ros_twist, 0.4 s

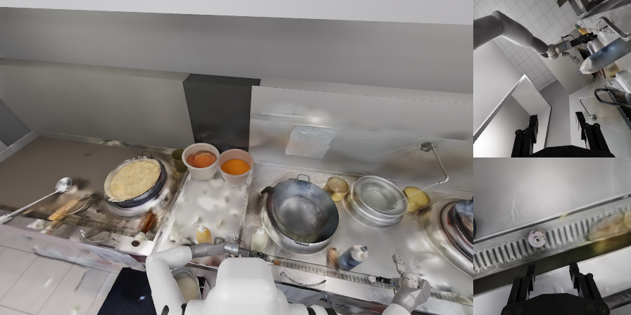R 214 -773 96, 23 -18 -96, -39 -92 7, 47. L 272 -105 264, -25 -96 9, 51 -21 -83, 51. Camera -52 33 1324, 70 2 -71, 3 -100 0

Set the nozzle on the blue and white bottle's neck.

right_twist: {linear: {x: 0.030, y: 0.023, z: -0.028}, angular: {x: 0.00, y: 0.01, z: -0.07}}
right_gripper: {position: 0.046}
left_twist: {linear: {x: 0.000, y: 0.000, z: 0.000}, angular: {x: 0.00, y: 0.00, z: 0.00}}
left_gripper: {position: 0.052}
